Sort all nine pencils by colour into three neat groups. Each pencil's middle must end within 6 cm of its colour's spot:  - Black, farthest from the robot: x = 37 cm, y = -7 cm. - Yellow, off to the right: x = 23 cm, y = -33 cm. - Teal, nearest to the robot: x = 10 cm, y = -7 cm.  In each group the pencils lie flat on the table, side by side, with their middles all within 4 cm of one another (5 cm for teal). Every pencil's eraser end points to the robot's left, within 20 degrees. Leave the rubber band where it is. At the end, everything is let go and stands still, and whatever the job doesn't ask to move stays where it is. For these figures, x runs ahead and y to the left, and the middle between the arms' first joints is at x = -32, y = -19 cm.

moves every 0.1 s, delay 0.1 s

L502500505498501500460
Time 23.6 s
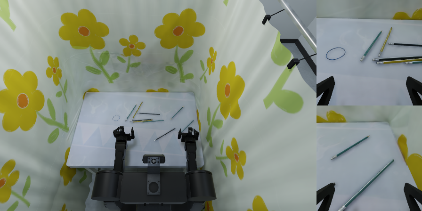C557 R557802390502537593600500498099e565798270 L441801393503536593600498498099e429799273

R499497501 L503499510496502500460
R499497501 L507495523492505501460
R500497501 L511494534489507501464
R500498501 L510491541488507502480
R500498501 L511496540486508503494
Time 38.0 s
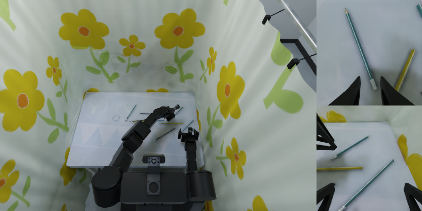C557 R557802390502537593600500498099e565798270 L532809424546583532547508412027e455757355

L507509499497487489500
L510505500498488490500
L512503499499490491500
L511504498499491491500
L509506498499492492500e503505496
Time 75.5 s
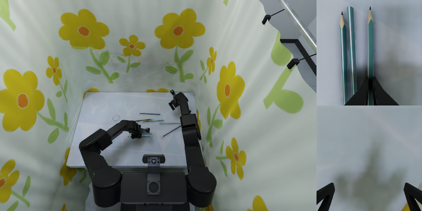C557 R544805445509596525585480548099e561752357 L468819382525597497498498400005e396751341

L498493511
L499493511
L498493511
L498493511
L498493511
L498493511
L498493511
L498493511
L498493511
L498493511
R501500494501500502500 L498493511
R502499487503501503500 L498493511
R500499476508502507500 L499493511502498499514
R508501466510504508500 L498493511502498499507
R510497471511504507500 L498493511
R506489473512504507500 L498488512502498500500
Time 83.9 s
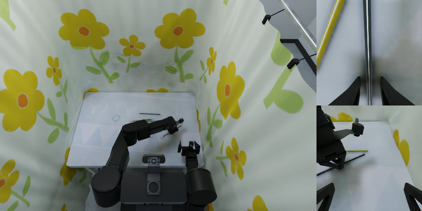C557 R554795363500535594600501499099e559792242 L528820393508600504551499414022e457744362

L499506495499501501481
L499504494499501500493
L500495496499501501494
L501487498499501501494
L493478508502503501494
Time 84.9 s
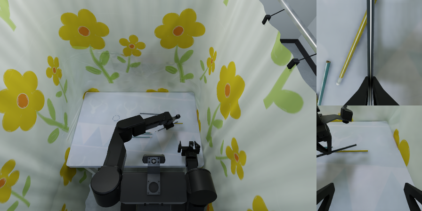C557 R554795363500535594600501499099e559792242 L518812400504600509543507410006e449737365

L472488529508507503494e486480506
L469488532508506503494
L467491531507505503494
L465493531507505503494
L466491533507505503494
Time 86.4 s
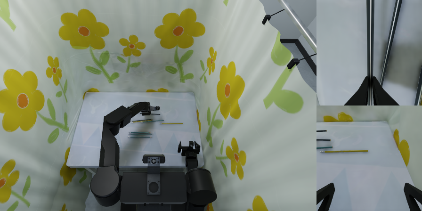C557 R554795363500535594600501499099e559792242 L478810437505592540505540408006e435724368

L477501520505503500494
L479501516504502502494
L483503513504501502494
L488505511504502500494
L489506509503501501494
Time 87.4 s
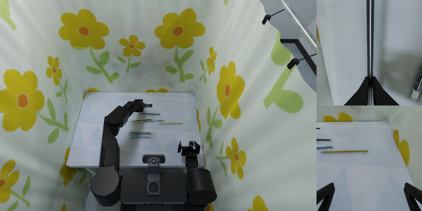C557 R554795363500535594600501499099e559792242 L466813448508586551500551414006e436726367

L502509499
L502510497501500501494
L503507498
L505505497
L505503498
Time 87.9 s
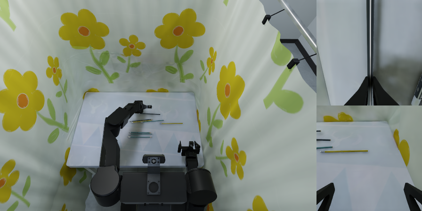C557 R554795363500535594600501499099e559792242 L466816448508584553500553415006e436728367

L504502498
L502503498
L503503498
L503503498
L502501499
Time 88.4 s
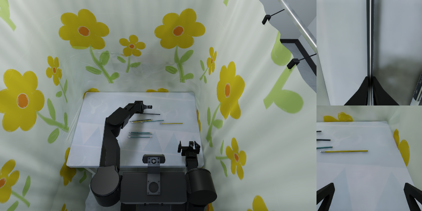C557 R554795363500535594600501499099e559792242 L466817448508585553500553415006e437729367

L501500500
hold
hold
L500500500500500499514
L500500500500500500506
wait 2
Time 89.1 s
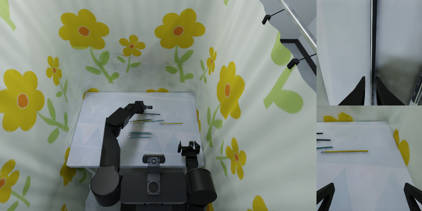C557 R554795363500535594600501499099e559792242 L467817447508585553499553415013e437729367

hold
hold
hold
L500492499
L500485498
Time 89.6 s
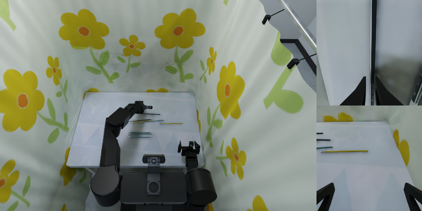C557 R554795363500535594600501499099e559792242 L466817447507585553499553415012e437728367

L507477494496502498513
L509470494494501497513
L515471497493502498507
L519481492490503498500
L520492491490502499500
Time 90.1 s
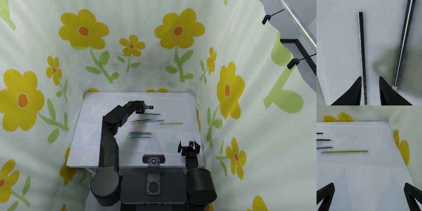C557 R554795363500535594600501499099e559792242 L469813441508591540496540409023e435724367

L521493492492502499500
L515493496494501499500
L510495497494500499500
L507497500496499499500
L508501500498500499500
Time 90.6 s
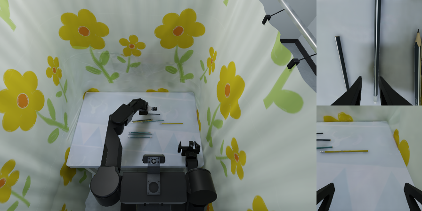C557 R554795363500535594600501499099e559792242 L477814434509597524493525403023e443724368

L505502500
L501504500
L500508499501500500500
L499511499502500500500
L500511498
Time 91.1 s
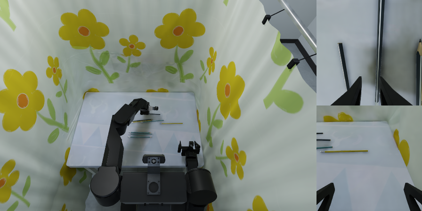C557 R554795363500535594600501499099e559792242 L479815435511596525494526404023e446725368

L499510497501500501500
L499508497e495506499
L500507495
L503507494
L500507496
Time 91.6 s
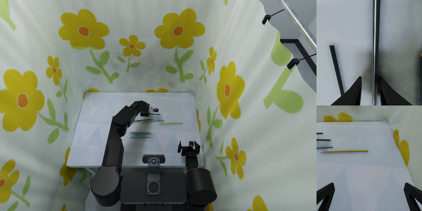C557 R554795363500535594600501499099e559792242 L479819434509596527493528404023e446727368

L499508495
L498510494
L498510494
L498511494
L498510494
L498510494
L498510494
L499510494
L498510494
L498511494
L498510494
L498510494
L498510494
L498510494
L498510494
L498511494499500499484
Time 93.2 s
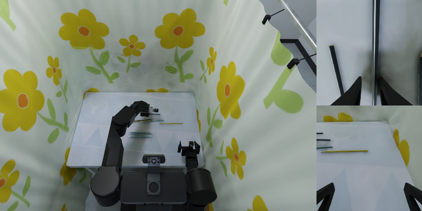C557 R554795363500535594600501499099e559792242 L479819434509596527493528404024e446728368

L498511494499500499484
L497510494499500500483
L497506494499500499493e494503499
L498498497498499500494
L498490500498500500494
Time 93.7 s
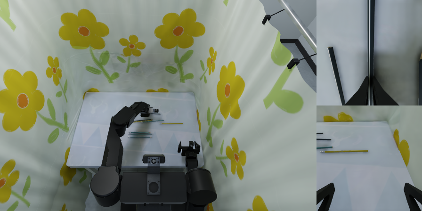C557 R554795363500535594600501499099e559792242 L479819434510595528493529405005e444728368

L494479505500500500494
L490467510504499499494
L477466519507497498494
L471467526510497497494
L483477518507498499494
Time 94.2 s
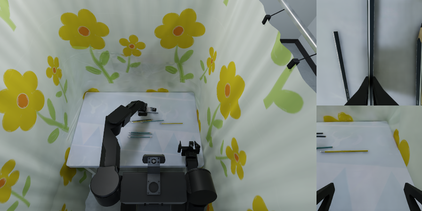C557 R554795363500535594600501499099e559792242 L473814435509595531495531405005e437725368

L485486513505499499494
L487490516506499499494
L486491514505499500494
L485497512505498500494
L483501512505497500494
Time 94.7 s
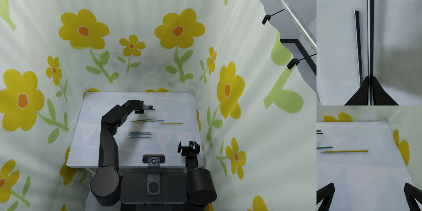C557 R554795363500535594600501499099e559792242 L467811441510591539498539408005e433724367

L484505507503498501494
L488506503
L492505502502499501494e495507498
L494503504503499501494e495507498
L499505501501499497494
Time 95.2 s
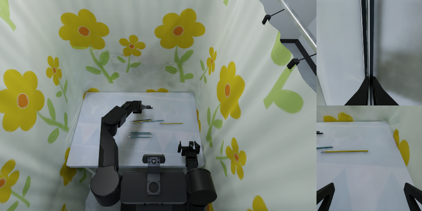C557 R554795363500535594600501499099e559792242 L463814443508589544498544410005e432726367

L497503502
L496500504502499500494
L497500505
L499500502
L497499502
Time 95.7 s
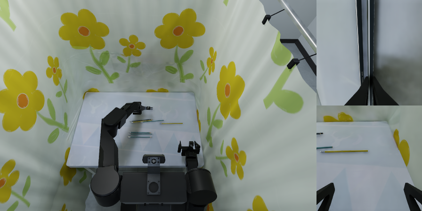C557 R554795363500535594600501499099e559792242 L462817443509589545499546411005e431728366

L499496503
L499495503
L499495503
L499496503
L500495503
L499495503
L500496503
L501498501
L499498502
L499498501
L500498501
L500498501
L501498501
L501498501
L501498501
L500498502
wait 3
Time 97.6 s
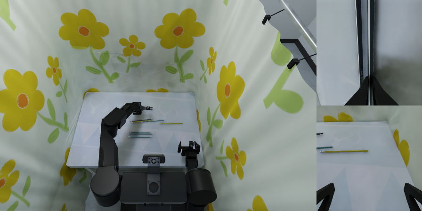C557 R554795363500535594600501499099e559792242 L462817443509589545499546411005e431729366

hold
L499500500501500500514
L499500500501500500507
L501501498
hold
hold
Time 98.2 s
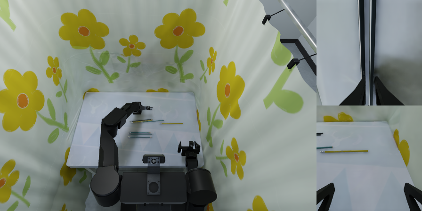C557 R554795363500535594600501499099e559792242 L462817444509588546500547412012e431729366

hold
hold
L499492498499499500505
L500483496499499500505
L500476491496499499500
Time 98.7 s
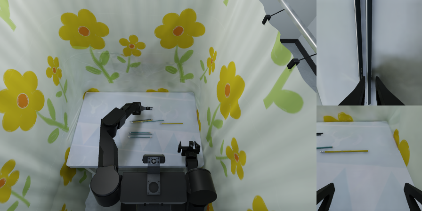C557 R554795363500535594600501499099e559792242 L461816443506589546499546411015e430728366

L501474486492498499500
L501483479487497500500
L501492475484497500500
L500499475485497501500
L497501477486496501500
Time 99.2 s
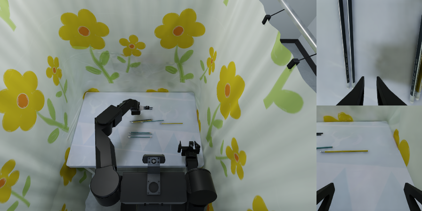C557 R554795363500535594600501499099e559792242 L460810431502597525503525403016e424723366

L497503479487496500500
L494505483490496501500
L496506490494497500500
L498508490494498499500
L497510487492497500500
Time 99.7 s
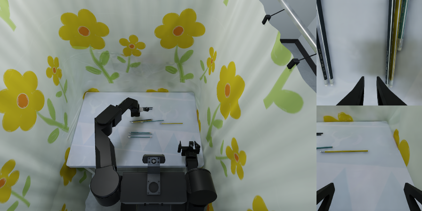C557 R554795363500535594600501499099e559792242 L458809423500600508506508401016e423723366

L498512488493498500500
L501514490495499499500e502513498
L503514491496499499500e503513498
L506514491496499499500
L505513492496499500500
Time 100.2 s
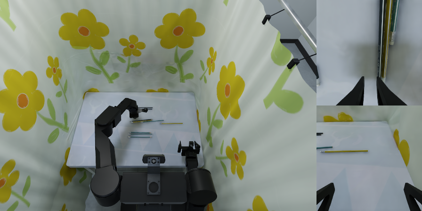C557 R554795363500535594600501499099e559792242 L456812420499600500509501400016e423725365

L506512494
L506513494
L505512494
L505510494
L505508495
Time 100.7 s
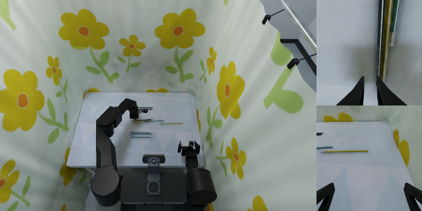C557 R554795363500535594600501499099e559792242 L456814419499600499510499401016e425726365

L506508495
L506508495
L506508494
L504506495
L501503498
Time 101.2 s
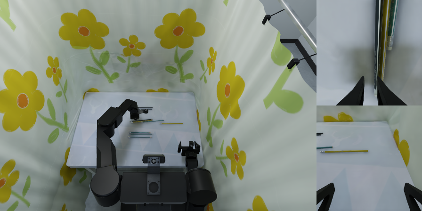C557 R554795363500535594600501499099e559792242 L457815418499600498510498401016e426727365

hold
hold
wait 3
L500504499
L500508498501501500500
L500510498
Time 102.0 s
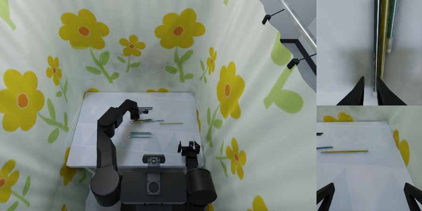C557 R554795363500535594600501499099e559792242 L457816418500600498510498401016e426728365

L500510497501501500500
L499508497
L498508495
L498510494
L498512492
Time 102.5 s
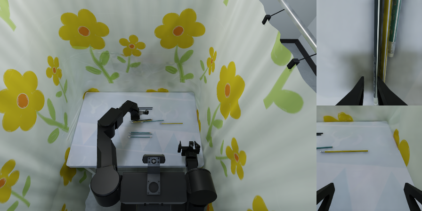C557 R554795363500535594600501499099e559792242 L458818418500600500509500400017e426729365

L498512492
L497511492
L496511494
L497512495
L497511496
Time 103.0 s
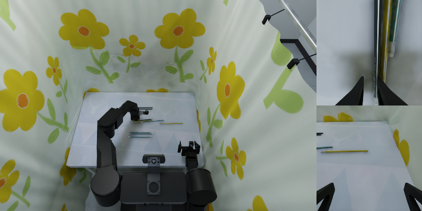C557 R554795363500535594600501499099e559792242 L458818419501600501509500400018e426729365

L498511496
L498511496
L498511496
L498511495
L498511495
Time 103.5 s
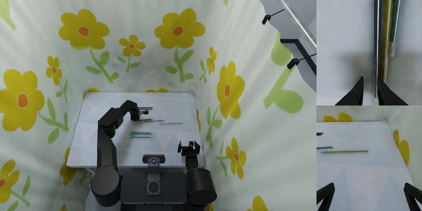C557 R554795363500535594600501499099e559792242 L458818419502600500509500400018e427729365

L498511495
L498511495
L497511495
L497511495
L497511495
L497511495
L497511495
L497511495
L497511495
L499504498
L500498501
L500494503
L500490505
L500487504
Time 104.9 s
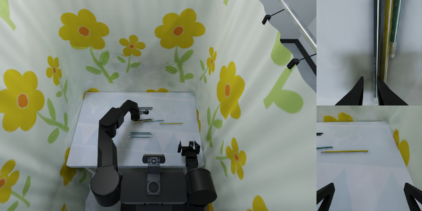C557 R554795363500535594600501499099e559792242 L458818419500600499509499400018e428729365

L500486502
L499486501501500500500
L496488501500499500500
L493493501
L495496501500499499500
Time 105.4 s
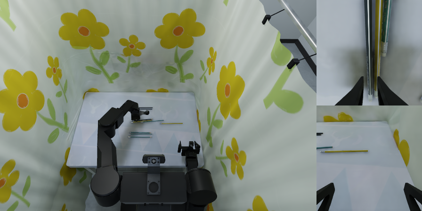C557 R554795363500535594600501499099e559792242 L458817417498600496509497400018e426728365

L496496501
L496497502
L497498502
L497497503
L496496503
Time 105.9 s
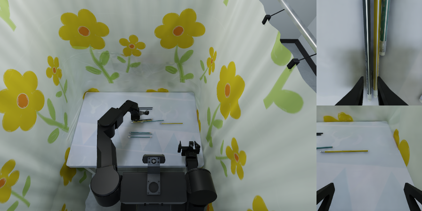C557 R554795363500535594600501499099e559792242 L458817416499600496509496400018e426728365

L497496503
L497497503
L496497503
L497497503
L497498502
L497498501
L498498501
hold
L501499501
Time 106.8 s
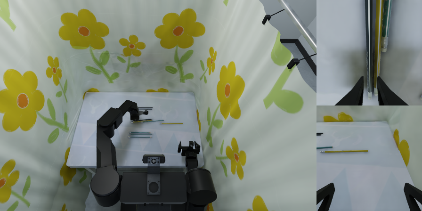C557 R554795363500535594600501499099e559792242 L457817416499600496510496401018e425728365

L502499501
L502499501
L502499500
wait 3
L501503501501499500500
L500506501502498500500
L500509499
L500511496501500500500
L499512494
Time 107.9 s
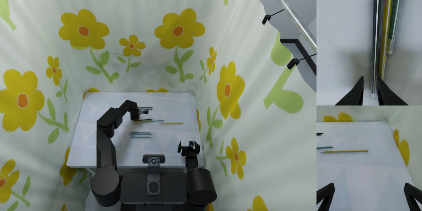C557 R554795363500535594600501499099e559792242 L457817419500600500512500401018e425728365

L500514490
L498516489
L497515489
L497512490
L496510491
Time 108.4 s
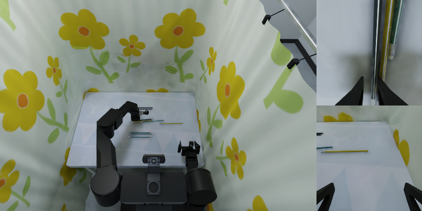C557 R554795363500535594600501499099e559792242 L458819418500600501512501401018e425729365

L496510493
L496510495
L496510496
L497509497
L498508497
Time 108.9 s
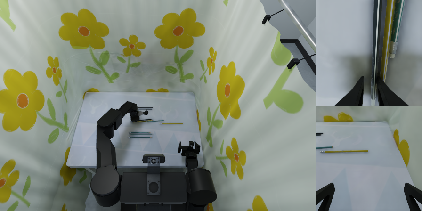C557 R554795363500535594600501499099e559792242 L457819418501600501512501401018e424730364

L501506497
L503506496
L503506496
L502506496
L502506496
L501505496
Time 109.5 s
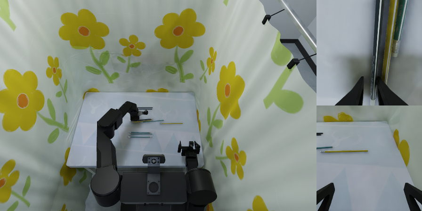C557 R554795363500535594600501499099e559792242 L456820418501600501513500401018e425730365

L501505496
L501505496
L501505496
L501505496
L501505496
L501505496
L501501499
L500497502
L500490503
L500484505
L502483504
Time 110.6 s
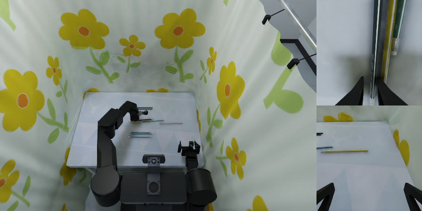C557 R554795363500535594600501499099e559792242 L456819418499600499512499401018e426730365

L501481504
L500484503501502499500
L498489502500502499500
L499493502500502500500
L499496502500502500500
